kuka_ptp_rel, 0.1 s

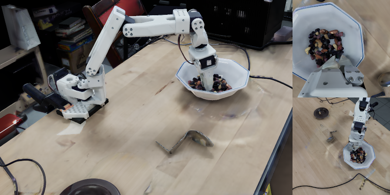R joints -37 34 -31 76 -77, 230 164 51, 15 12 -98, 72 -69 3, 14. Camera 464 -387 430, -49 66 -57, 83 56 -7

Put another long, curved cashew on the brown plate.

PTP_REL {A1 -2.43, A2 0.81, A3 -2.38, A4 0.94, A5 -11.68}
GRIP(13.8)
